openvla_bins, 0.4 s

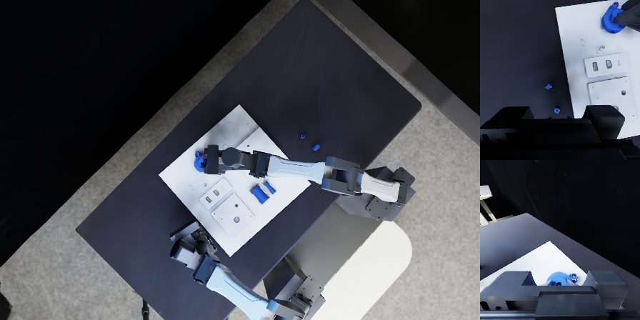R -126 13 1389, -91 3 42, 1 -100 8, 30. L -125 291 1359, -20 -26 94, 84 -54 3, 33. Camera 1428, 0 -8 -100

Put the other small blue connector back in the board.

127 127 128 128 128 120 65 121 127 145 130 127 129 112
